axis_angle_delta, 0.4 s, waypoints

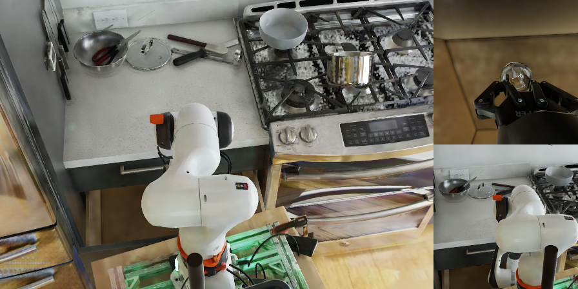R 355 -79 -411, 1 -1 -100, 21 98 0, 45. Camera -626 161 1381, 59 -19 -78, -30 -95 0

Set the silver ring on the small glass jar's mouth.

position: 0.2 0.0 -1.4; rotation: 0.65 0.76 -0.02 0.3; gripper: 7.5
